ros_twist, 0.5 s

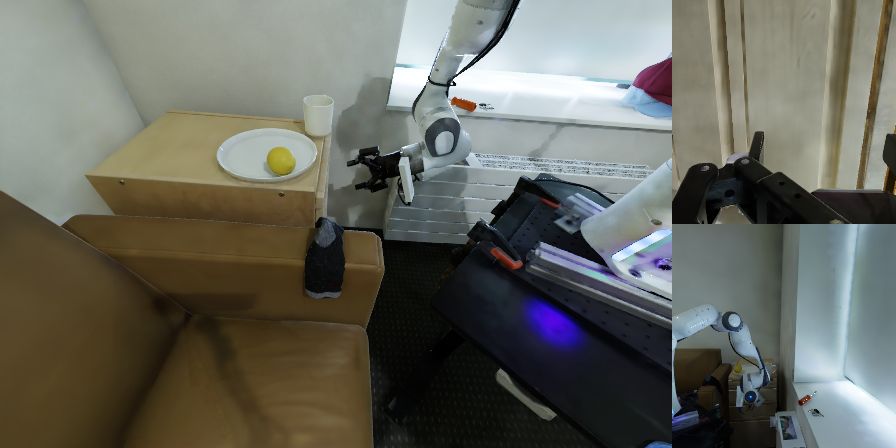R 593 63 -51, 64 66 -38, 28 26 92, 88. Camera 155 574 423, 48 -50 -72, -68 -73 6

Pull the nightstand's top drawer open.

twist: {linear: {x: 0.000, y: 0.000, z: 0.002}, angular: {x: 0.00, y: 0.00, z: 0.00}}
gripper: {position: 0.088}
